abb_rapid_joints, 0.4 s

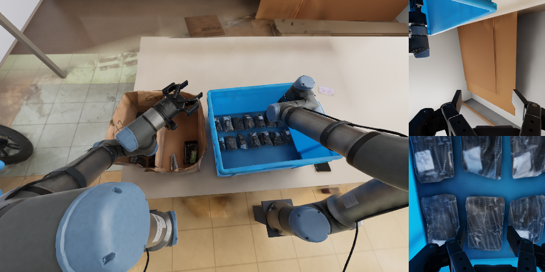R joints -84 -109 -112 -49 90 185, 549 -423 44, 1 0 -100, -1 100 0, 63. L joints -84 -100 -132 51 36 -181, 509 57 376, 67 -74 0, 74 67 0, 75. Camera 117 64 831, 39 -7 -92, -7 -100 4
T_ROB_R: MoveAbsJ [-84.0,-109.1,-112.1,-48.8,90.0,184.8], vmax, fine, tool0;
T_ROB_R: g_MoveTo 62.5;
T_ROB_L: MoveAbsJ [-83.8,-99.6,-131.9,51.1,35.5,-180.7], vmax, fine, tool0;
T_ROB_L: g_MoveTo 74.5;

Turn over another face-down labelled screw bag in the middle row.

T_ROB_R: MoveAbsJ [-84.0,-111.3,-113.3,-45.5,89.9,184.8], vmax, fine, tool0;
T_ROB_R: g_MoveTo 61.8;
T_ROB_L: g_MoveTo 74.2;
